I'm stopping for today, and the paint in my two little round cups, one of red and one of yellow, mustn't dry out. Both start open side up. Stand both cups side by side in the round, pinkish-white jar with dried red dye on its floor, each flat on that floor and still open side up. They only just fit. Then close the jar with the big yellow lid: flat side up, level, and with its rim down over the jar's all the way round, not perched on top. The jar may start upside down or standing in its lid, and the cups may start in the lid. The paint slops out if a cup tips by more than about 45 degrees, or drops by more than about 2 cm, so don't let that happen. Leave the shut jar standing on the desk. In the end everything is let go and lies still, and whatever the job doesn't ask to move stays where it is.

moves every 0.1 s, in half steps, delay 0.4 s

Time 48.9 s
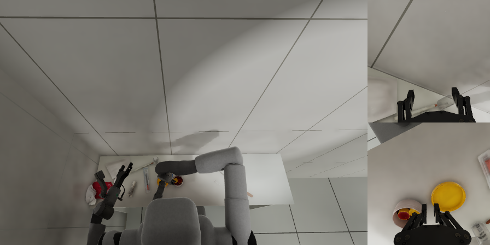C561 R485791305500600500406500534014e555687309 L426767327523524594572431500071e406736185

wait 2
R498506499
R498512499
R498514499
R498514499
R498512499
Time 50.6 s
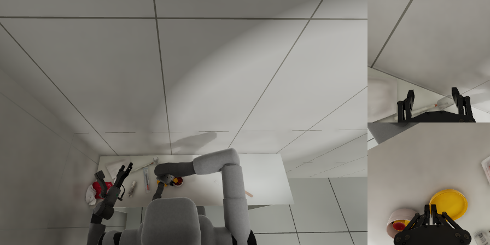C561 R483797305500600501406500535004e554692309 L426767327523524594572431500071e406736185

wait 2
R500484500496504505497
R498470499495506509497
R499454502491512516497
R496444502488516524497
R498450506487520528497
R499458502487520528497
R500472497485522530497
R500480497485522530497
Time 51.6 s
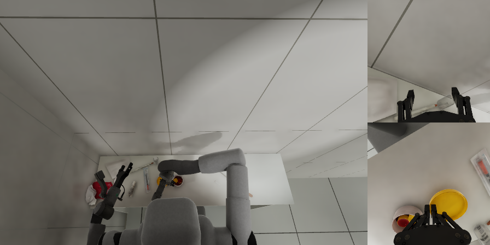C561 R483790304492600495409495541004e561691308 L426767327523524594572431500071e406736185

R503486497484520528497
R501486496484520528497
R503486497484522528497e566544462
R503486497484522528497e563544459
R501486496483522530497
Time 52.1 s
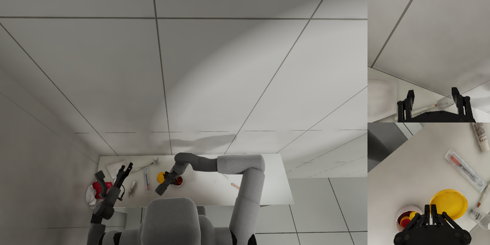C561 R483782304465593487422479559004e582695304 L426767327523524594572431500071e406736185

R501486496484520528497
R503486497484520528497
R501486498484522528497
R503488500484522528497 L523500491499504492500
R503486497484522528497 L545498484496508483500
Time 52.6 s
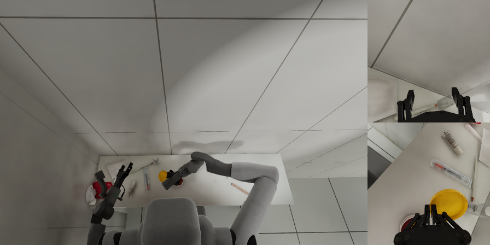C561 R483778304440578483442471576004e597704294 L426767327523524594572431500071e406736185

R503488497486520525497 L565500476494510476500
R501490496488518524497 L570498473495512475500
R501492496490512518497e517524470 L558500475495510478500
R503494497489512517497e515522470 L556500477495510478500
R501490498488516521497 L566500475495512475500
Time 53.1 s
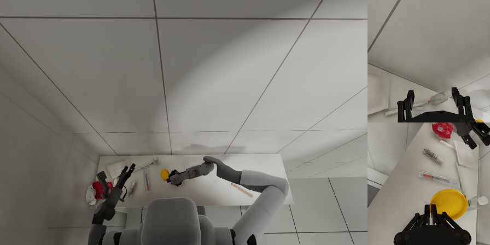C561 R483773304419558488466471589004e607710284 L432766325528524593567426499071e407735184

R503494500490514518497 L559500477494510479500
R501494498490514518497 L559498477494510479500
R500490500488516521497 L566498475495512475500
R504494498490514518497 L559498477495510478500
R504494501490514518497 L556500477495510478500
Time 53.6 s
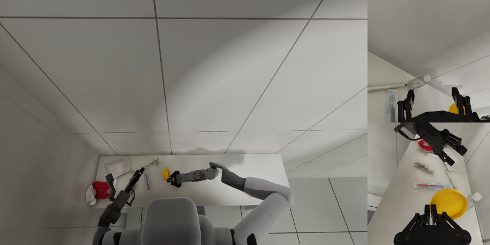C561 R483771304409541494483475595004e612715276 L447766319542520589550413496071e409735182

R503492500488516521497 L563498475495512475500
R503496500489514517497 L558500478494510476500
R503496500489514517497 L558498478494510476500
R503492500489514519497 L561498478495510478500
R503496497490512518497 L554500480497510479500
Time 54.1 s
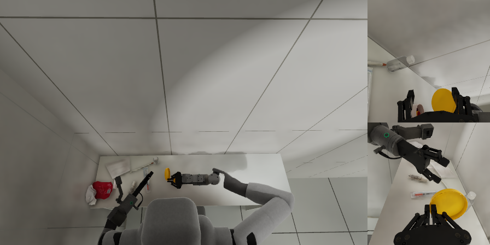C561 R483768304403524504499482598004e614717271 L462765313553514583531405496071e411735182

R501500498495508509497 L532500487498506487500
R501500498495506506497 L526500491498504490500
R501496498495506509497 L529498491496504489500
R500496497495506509497 L529498491498506487500
R500500500495506506497 L522500493498504490500
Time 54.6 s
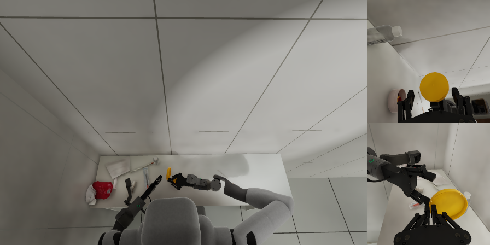C561 R484766304401510513513492599004e614721268 L476764308562506578513401497071e413738182

R500498500495504506497e499514489 L518500494498502493500
R498498499498504506497e499512489 L515498495498502493500
R500498500498504506497 L512498495500502494500
L512500495500502494500
R500500500497502503497 L514500496
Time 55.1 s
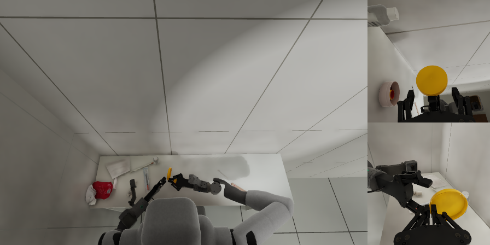C561 R484765304402505518518497598004e614722267 L482764306566503575505400499071e414739183

R500498500499502504497 L514500496498502496500
L507500498
hold
hold
hold
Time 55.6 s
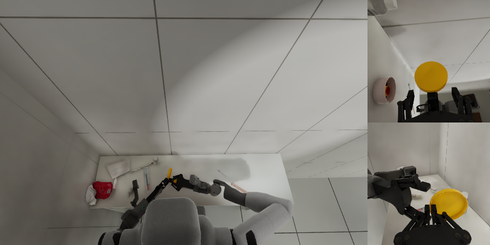C561 R484764304402501520520499598004e614724265 L485764304567500574501400500071e415740183

L502500510
L503500518
L504500527
L504500527
L504498520
L504498517
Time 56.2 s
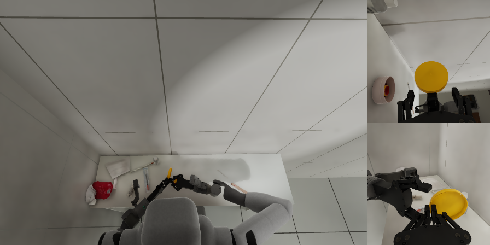C561 R484764304402500521521499598004e614724265 L486764305567500574500400500071e416741184

L503500515
L503500515
L504500514
L504500511
L504498511
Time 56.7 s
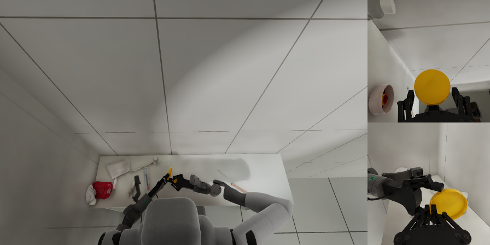C561 R484764305402500521521499598004e614725265 L487764311567500574500400500072e417745188

L504500511
L502500507501500498478
L502500501501500498478
L500498500500500500481
L500498500500500500481
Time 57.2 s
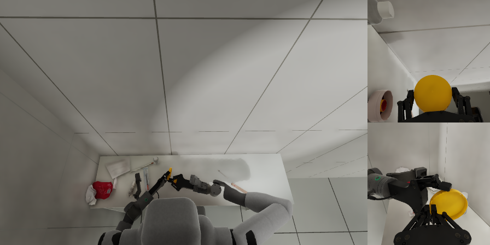C561 R484764305402500521521499598004e614725265 L487764314567500574500400500072e418748190

L500498500500500500481
hold
hold
hold
hold
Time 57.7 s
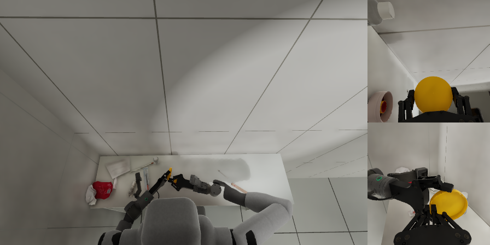C561 R484764305402500521521499598004e614725265 L488764314567500574500400500069e418749191

R498500499500500500514
R498500499500500500513
R498500499500500500510
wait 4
R518500497
R536500494
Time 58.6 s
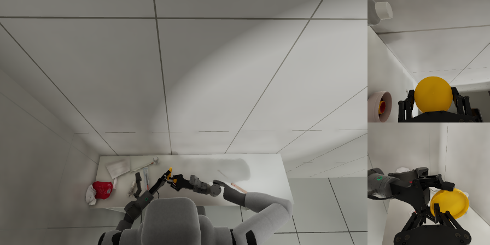C561 R484764304402500521521499598015e614724265 L488764314567500574500400500069e418749191

R557502491 L501504498505502507490
R568500487 L502508494510502513490
R556502493 L501508496508502512490
R557502498 L504508493508502515490
R567500499 L504510493513504519490
R573506504 L505508491513504519490
R573506510498502499540 L505512491513504519490
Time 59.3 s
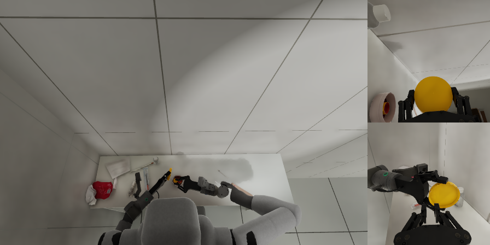C561 R495764302402500520520499598015e619718260 L488765314568501573505400496069e417748191

R575504514498502499540e514476468 L506510490514504520490
R575504517501502498540e512478471 L503510490513504522490
R574502515501502498526 L503510490513504522490
R576504515500502497514 L505508491514504520490
R575502517501502498505 L506510490513504519490
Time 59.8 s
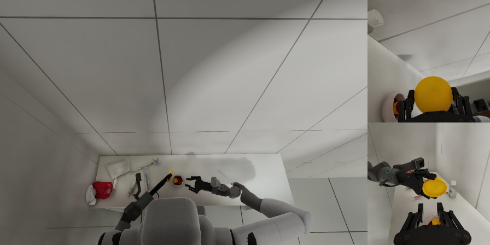C561 R511764302402500520520500598036e623711254 L488768312569504572522403485069e414747191

R545500515 L506512487516504524490
R516500509 L506514487521506528490
R503498503 L507514485521506528490
R503498503 L506516487519506530490
R503498503 L507516485519506530490
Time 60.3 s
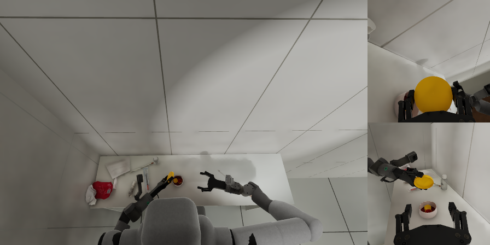C561 R529764305402500521521500598071e625706249 L488771310570509571540412473069e411745191

R503498503 L506514487521504531490
L507516485519504530490
L507514485519506530490
L506516484519506530490
L506514487519506530490
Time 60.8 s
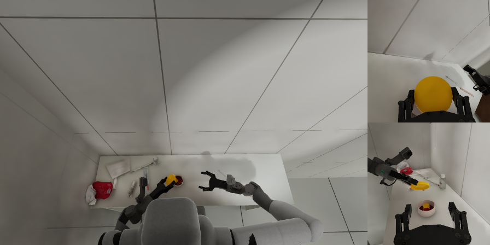C561 R530764305402500521521500598071e625706248 L489776307569516570560433456069e407743192

L507516485519506530490
L506514487519506530490
L506508490511502518490
L505506491511502515490
L505508491514504517490
